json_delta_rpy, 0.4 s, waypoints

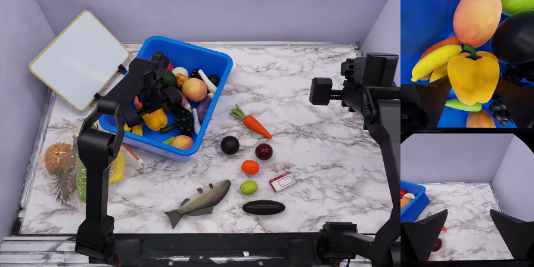R 354 -314 281, 77 -3 -63, -4 -100 0, 86. L 407 190 40, 3 4 -100, 54 -84 -2, 67. Camera -165 41 948, 49 0 -87, 1 -100 0

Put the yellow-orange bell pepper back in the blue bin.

{"right": {"position": {"x": 0.0, "y": 0.0, "z": 0.1}, "rotation": {"roll": -0.1, "pitch": -0.1, "yaw": 0.0}}, "left": {"position": {"x": 0.1, "y": -0.2, "z": 8.8}, "rotation": {"roll": 0.0, "pitch": 0.0, "yaw": 0.1}, "grip": 0.99}}
